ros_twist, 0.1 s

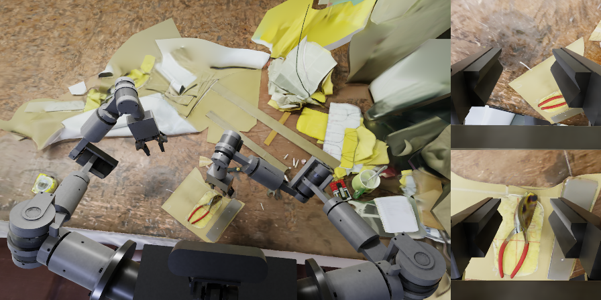R 318 31 96, 4 2 -100, -45 -89 -3, 44. L 424 300 195, -15 -10 -98, 39 -92 3, 46. Camera -42 -5 1257, 42 2 -91, 10 -100 2

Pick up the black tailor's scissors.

right_twist: {linear: {x: 0.022, y: -0.007, z: -0.006}, angular: {x: 0.02, y: 0.00, z: 0.32}}
right_gripper: {position: 0.045}
left_twist: {linear: {x: 0.000, y: 0.000, z: 0.000}, angular: {x: 0.00, y: 0.00, z: 0.00}}
left_gripper: {position: 0.045}
